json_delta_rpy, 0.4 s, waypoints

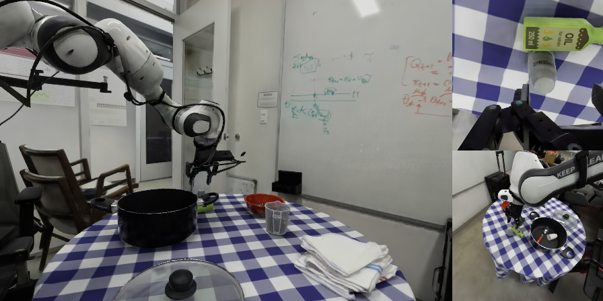R 721 291 104, 0 25 -97, -100 0 0, 64. Camera 360 -541 338, 50 86 -10, 87 -50 3

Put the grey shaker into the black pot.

{"arm": {"position": {"x": 11.5, "y": 8.1, "z": -15.2}, "rotation": {"roll": 0.4, "pitch": -0.3, "yaw": 0.4}}}
